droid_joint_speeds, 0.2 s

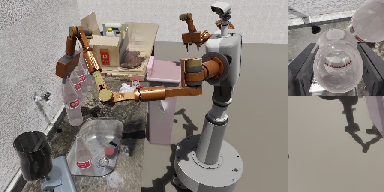R joints 147 -45 -87 -116 109 147 -11, 377 -461 168, -23 4 -97, 97 1 -23, 84. L joints 2 43 -60 -73 -55 113 -39, 760 611 305, 33 9 -94, 28 -96 1, 28. Base. Head 36 38. Camera -70 1264 862, 39 -73 -56, -88 -48 0

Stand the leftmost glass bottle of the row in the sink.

[0.00, 0.00, 0.00, 0.00, 0.00, 0.00, 0.00, 0.00, -0.04, -0.03, -0.03, -0.06, -0.08, 0.15, 0.00, 1.00, 0.000, 0.000, 0.00, 0.00, 0.00]
